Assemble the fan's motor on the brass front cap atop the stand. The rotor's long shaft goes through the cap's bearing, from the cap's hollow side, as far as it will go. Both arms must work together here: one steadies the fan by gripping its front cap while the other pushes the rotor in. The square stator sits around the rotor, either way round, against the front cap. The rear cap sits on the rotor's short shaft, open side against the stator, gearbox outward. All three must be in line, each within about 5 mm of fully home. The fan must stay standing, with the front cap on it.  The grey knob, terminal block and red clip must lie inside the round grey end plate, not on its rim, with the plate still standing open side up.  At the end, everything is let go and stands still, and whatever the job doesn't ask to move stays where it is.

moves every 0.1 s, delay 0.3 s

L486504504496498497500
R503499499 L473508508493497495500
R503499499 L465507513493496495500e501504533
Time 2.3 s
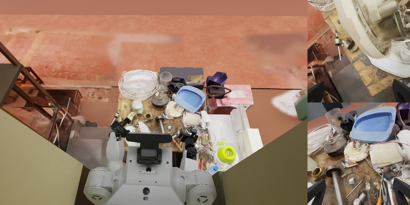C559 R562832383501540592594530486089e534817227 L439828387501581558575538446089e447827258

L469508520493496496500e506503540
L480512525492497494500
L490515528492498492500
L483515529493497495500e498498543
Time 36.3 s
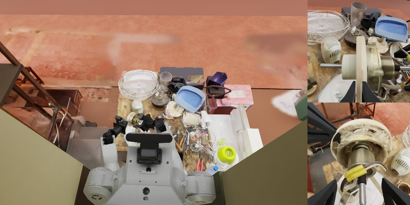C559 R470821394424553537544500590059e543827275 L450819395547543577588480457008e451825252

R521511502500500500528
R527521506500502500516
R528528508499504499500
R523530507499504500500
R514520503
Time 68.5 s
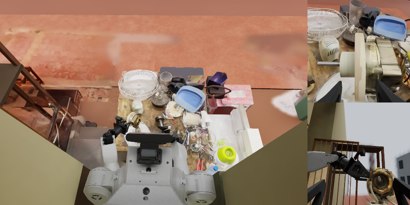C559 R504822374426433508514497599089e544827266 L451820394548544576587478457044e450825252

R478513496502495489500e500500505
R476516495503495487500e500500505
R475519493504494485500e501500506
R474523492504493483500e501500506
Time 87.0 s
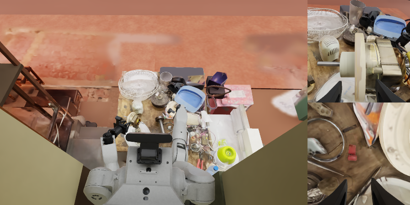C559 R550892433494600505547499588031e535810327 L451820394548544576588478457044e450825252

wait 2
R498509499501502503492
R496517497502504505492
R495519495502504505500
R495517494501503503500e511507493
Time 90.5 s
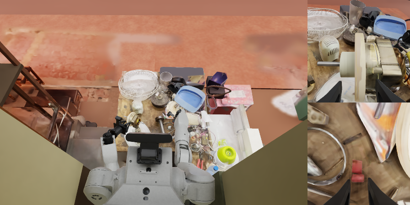C559 R547905432486598510552499585023e543812326 L451820394548544576588478457044e450825252

R501503500
hold
hold
hold
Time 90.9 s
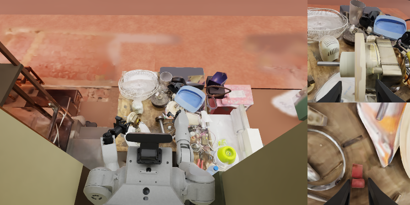C559 R547907432486599510551499586023e545812327 L451820394548544576588478457044e450825252

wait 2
R499500500500500500477
R499500500500500500477
R499500500500500500485
R500500500500500500485
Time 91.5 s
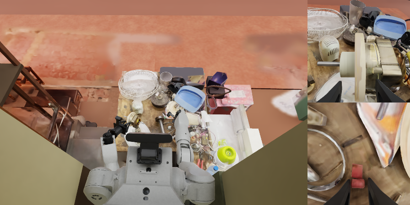C559 R547907432486599510551499586016e545811327 L451820394548544576588478457044e450825252

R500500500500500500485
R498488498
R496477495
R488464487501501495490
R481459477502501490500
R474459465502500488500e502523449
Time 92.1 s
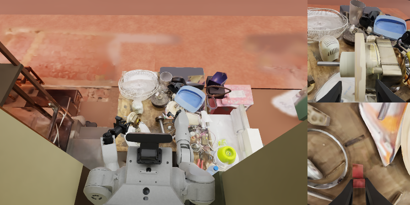C559 R547902431485599509552500585003e544813323 L451820394548544576588478457044e450825252

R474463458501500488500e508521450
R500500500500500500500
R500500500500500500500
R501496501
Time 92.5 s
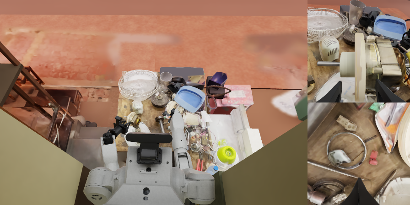C559 R534885420500600510550491586000e543819311 L451820394548544576588478457044e450825252

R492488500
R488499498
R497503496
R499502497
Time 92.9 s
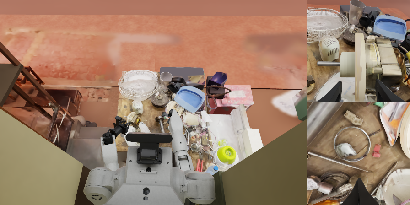C559 R537883422502599512551489586000e544821308 L451820394548544576588478457044e450825252

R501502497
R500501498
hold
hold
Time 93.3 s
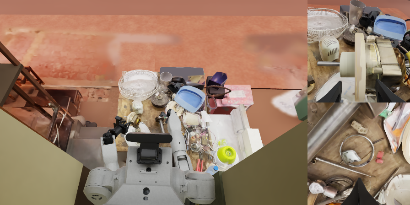C559 R535884421501599511550489586000e543821308 L451820394548544576588478457044e450825252

hold
R508507511498506501525
R515515521495511501525
R514512521496510501519
R507509522497509501500
R504513519497510502500
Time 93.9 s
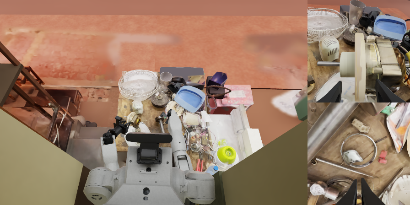C559 R539889422501600506557494582022e543819311 L451820394548544576588478457044e450825252

R500519514495509502500
R497509509498504501500
R498508506499501500500
R498510504
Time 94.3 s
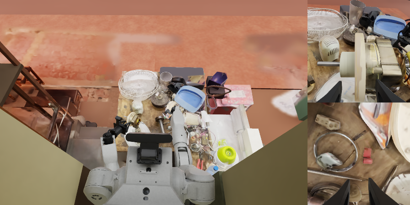C559 R544895429500600502567499574024e542814322 L451820394548544576588478457044e450825252

R497512503500501501500
R497509503
R497506503
R496503502
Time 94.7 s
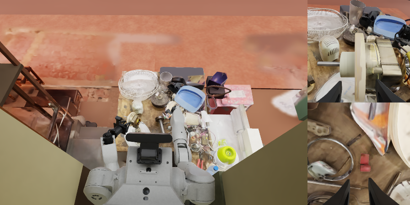C559 R545899430500600501569499572024e541811327 L451820394548544576588478457044e450825252

R496503503
R496505502
R496506501
R497505501
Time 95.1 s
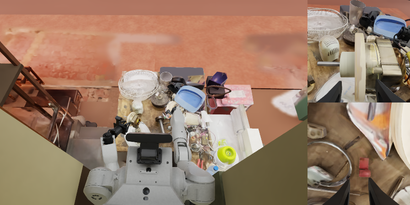C559 R545902431500600501569499572024e541810329 L451820394548544576588478457044e450825252

R496502502
R497499503
R496498503
R497498502
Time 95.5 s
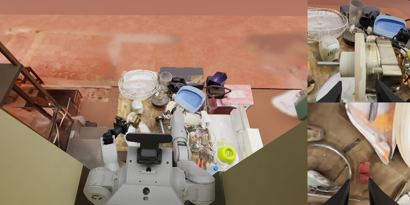C559 R545904430500600501569500572024e541809330 L451820394548544576588478457044e450825252

R497498502
R497499501
R498499501
hold
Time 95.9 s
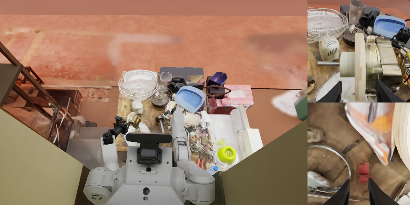C559 R544904431500600501569500572024e541809330 L451820394548544576588478457044e450825252

hold
hold
hold
R503501501499501499500
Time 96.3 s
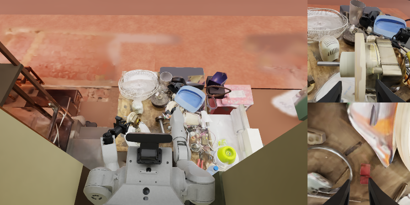C559 R544904431499600501569500572024e540808330 L451820394548544576588478457044e450825252

R506501502
R508501503499502498500
R510501503500503498500
R507502500
R504504499
R503507498
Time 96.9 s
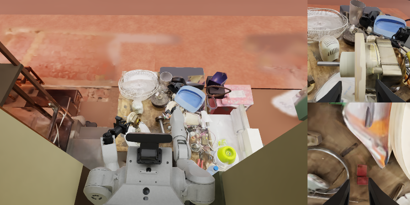C559 R545904433501600501570499571024e540807332 L451820394548544576588478457044e450825252

R502509498
R501505499
R501503500
R501504500
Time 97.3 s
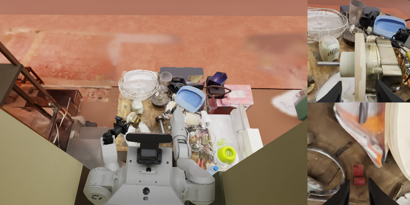C559 R546906432502600500571499570024e541807333 L451820394548544576588478457044e450825252

R501504500
R501503499
R501503499e506500501
R501503499e506500501
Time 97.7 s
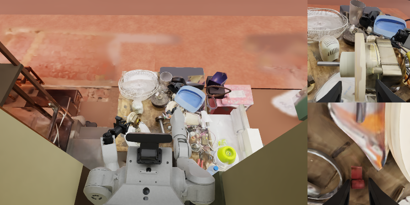C559 R547907432502600500571498570024e541806334 L451820394548544576588478457044e450825252

R500500500
R500500500
hold
hold
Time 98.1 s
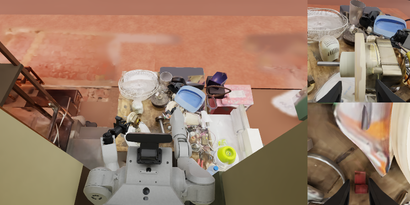C559 R545907433501600501571499570024e541806335 L451820394548544576588478457044e450825252

R502501499
R502501499
R502501499
hold
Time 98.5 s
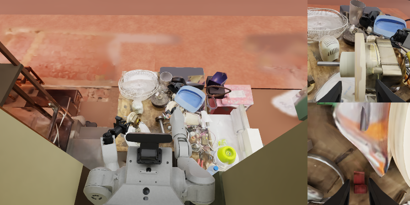C559 R545907433501600501571499570024e542805335 L451820394548544576588478457044e450825252

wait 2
R502500499501499500500
R504499498
R504501497
R505502497
R504502499
R503503499
R502503499
R503502501
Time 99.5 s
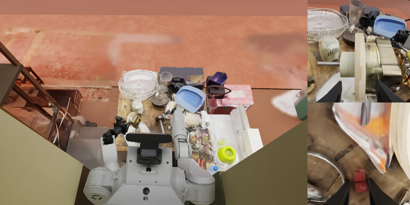C559 R545907432500600501571499570025e542806334 L451820394548544576588478457044e450825252

R500500500500500500500
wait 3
R500500501500500500475
R500500501500500500475
R500500500500500500485
R500501499500500500485
R500500500500500500485
hold
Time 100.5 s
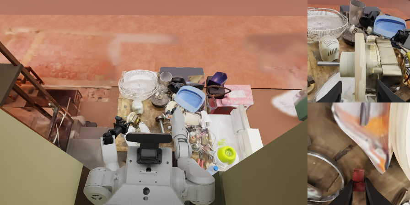C559 R545907432500600501571499570016e542807333 L451820394548544576588478457044e450825252

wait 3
R500498500
R500495500
R501485495
R502476491
R507470475501499498490
R510470459502499497490
R513476451502499497490e514533435
R513482448501499497490e510528437
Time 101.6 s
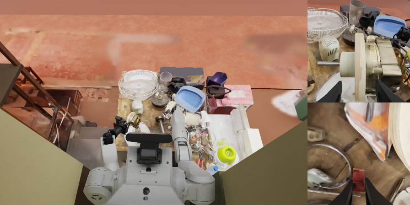C559 R545899430500600501571500571016e543812325 L451820394548544576588478457044e450825252

R511486449501499497490e506523441
R507491465e501514460
R507493469501499498490
R508492468501498498490
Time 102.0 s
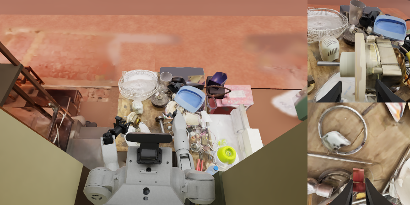C559 R549891414504600503570496572016e546821307 L451820394548544576588478457044e450825252

R511489467502498498490
R511496472e492505471
R509498477e486503477
R500498479500500500490
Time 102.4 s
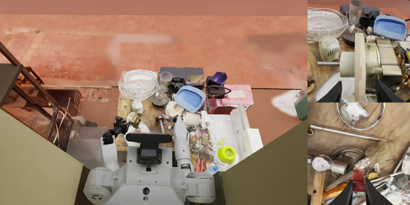C559 R551886403506600505568492573016e547825293 L451820394548544576588478457044e450825252

R496496482
R501496485
R504498487500499499490e493501487
R504498490e491500489
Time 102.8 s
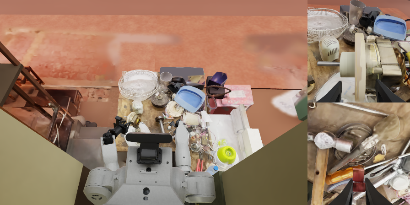C559 R554886394508600505568491573016e545827284 L451820394548544576588478457044e450825252

R501498491
R498498492
R499498492
R501499492500499500490
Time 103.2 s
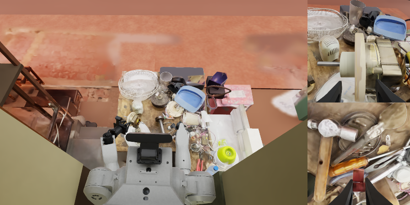C559 R556885390509599505567490573016e544827279 L451820394548544576588478457044e450825252

R501499494
R500499497
hold
hold
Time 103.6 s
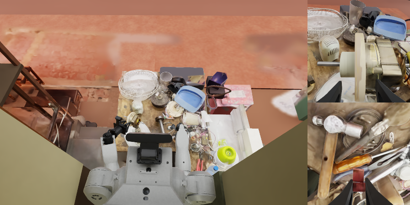C559 R556885388509599505567490574016e544827277 L451820394548544576588478457044e450825252

hold
R503500498500498499490e500500497
R514501493499495496490e500500494
R528503485497490493490e500500490
R539504476494487491490e500500486
R547504469491485490490e501500483
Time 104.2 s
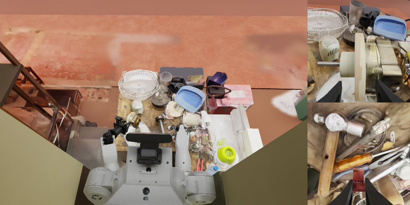C559 R557885387511599506563488577016e544827275 L451820394548544576588478457044e450825252

R548503465489484489490e501500482
R546501465489484490490e500500482
R541499466489486491490e500499483
R532498471490490493490e499499487
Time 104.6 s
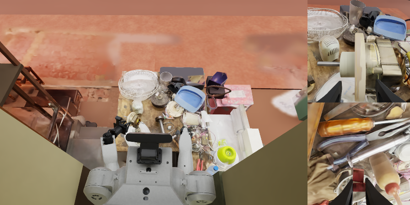C559 R576885376526597498543490590016e545827270 L451820394548544576588478457044e450825252

R519499481493494496490e499500492
R506500493498498499490e499500497
hold
R498500500
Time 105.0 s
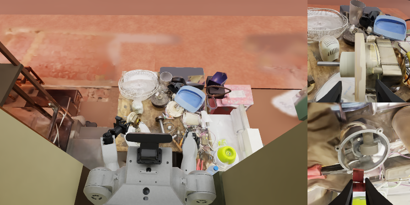C559 R591885364536593490528499596016e545827265 L451820394548544576588478457044e450825252

R498500500
R498500501
hold
hold
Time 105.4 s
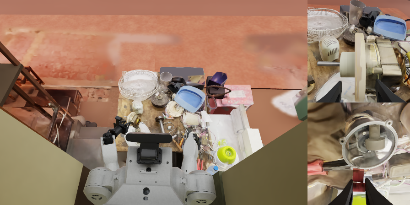C559 R591885364536593490528500596016e545827265 L451820394548544576588478457044e450825252

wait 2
R499512502e500500503
R498532505e500500509
R498538505e500500511
R498523500e500500507
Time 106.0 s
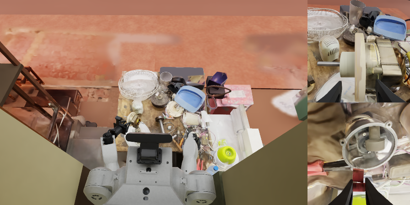C559 R591885365537593491528498596016e545827265 L451820394548544576588478457044e450825252

R499506500
R500499502
R500499502
hold
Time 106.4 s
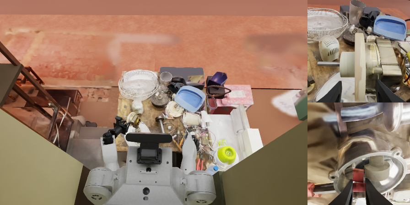C559 R590896365537593490527500596016e544827267 L451820394548544576588478457044e450825252

hold
R500499501500500500514
R500499500500500500507
R500500500500500500505
hold
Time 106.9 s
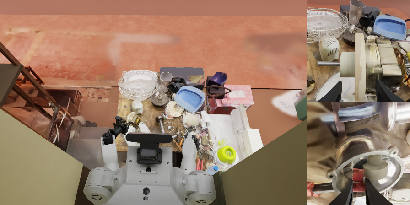C559 R590896366537593490528500596016e544827267 L451820394548544576588478457044e450825252

hold
hold
hold
R495490503
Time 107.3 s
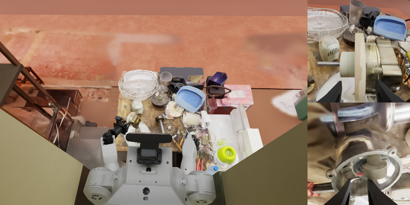C559 R590895366537593490528499596022e544827267 L451820394548544576588478457044e450825252

R490481506
R480480516500498501500
R472484522500497502500e503501514
R470487525500496503500e505501517
R474493526499494505500
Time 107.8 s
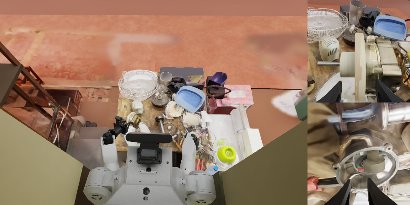C559 R587891367536593489528500596022e544827269 L451820394548544576588478457044e450825252

R480497525498494506500
R477500526498492506500
R483499517499495504500e506500514
R480501518500495505500e507499514
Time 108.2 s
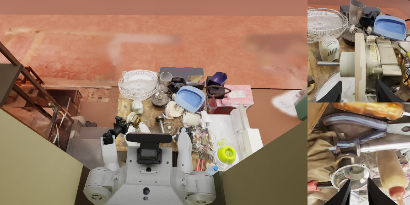C559 R575887378530595491521503598022e544827275 L451820394548544576588478457044e450825252

R480503522500493506500
R482505526499492506500
R488500520500495504500
R485499522501495505500
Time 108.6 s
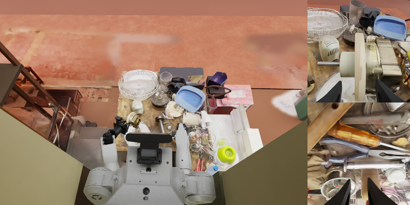C559 R565888385523597492512505599022e544827282 L451820394548544576588478457044e450825252

R479503524501493507500e508497520
R473506527500492508500e509496524
R486502519500495504500
R492500521502495504500
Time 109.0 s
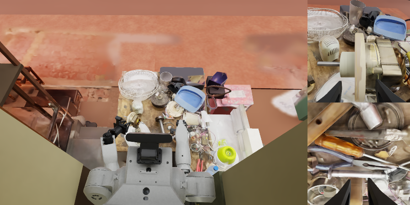C559 R558889394515599494504505600022e545826290 L451820394548544576588478457044e450825252

R485503524502493507500
R477505527502492509500e505494524
R485501519501495505500e509496517
R486499520502494505500
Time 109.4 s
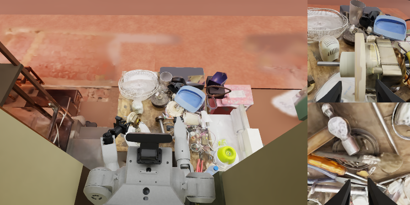C559 R551890403507600497494503600022e546824297 L451820394548544576588478457044e450825252

R485502524503493507500
R479505526503493509500
R485501517502496505500
R481499518502495506500e505494516
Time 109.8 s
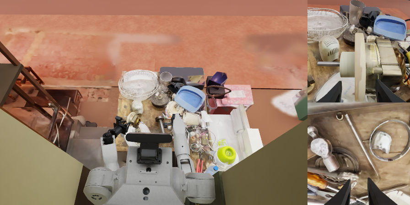C559 R543891412497600501485499599022e547822304 L451820394548544576588478457044e450825252

R475501519503493509500e506493518
R479503520503493508500
R491500515502496504500
R489499512502496504500
